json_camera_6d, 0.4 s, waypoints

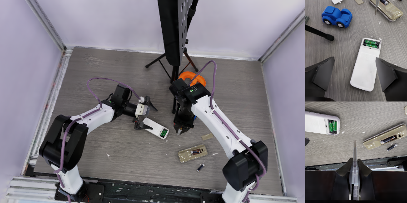R 113 121 787, -2 46 89, 95 29 -12, 10. L 2 80 863, 93 31 20, -24 92 -32, 85. Camera 892, 1 -40 -92
{"right": {"position": [0.113, 0.121, 0.787], "rotation": [0.310, -0.841, 0.443, 0.951, 0.285, -0.123], "gripper": 0.010}, "left": {"position": [0.002, 0.080, 0.863], "rotation": [0.279, -0.253, -0.926, -0.235, 0.917, -0.321], "gripper": 0.085}}

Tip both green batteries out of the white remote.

{"right": {"position": [0.113, 0.121, 0.787], "rotation": [0.317, -0.838, 0.445, 0.948, 0.293, -0.123], "gripper": 0.000}, "left": {"position": [-0.006, 0.098, 0.868], "rotation": [0.287, -0.319, -0.903, -0.278, 0.874, -0.398], "gripper": 0.087}}
